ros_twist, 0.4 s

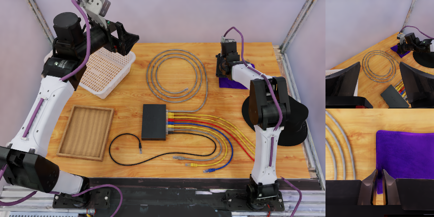R 558 -241 36, 70 -3 -72, -4 -100 1, 9. L 417 134 413, 76 -65 -8, -64 -76 9, 84. Camera -165 8 958, 50 1 -87, 1 -100 -1

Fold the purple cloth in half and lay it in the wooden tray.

right_twist: {linear: {x: 0.001, y: 0.000, z: -0.001}, angular: {x: 0.00, y: -0.01, z: -0.01}}
right_gripper: {position: 0.000}
left_twist: {linear: {x: 0.000, y: 0.000, z: 0.000}, angular: {x: 0.00, y: 0.00, z: 0.00}}
left_gripper: {position: 0.084}
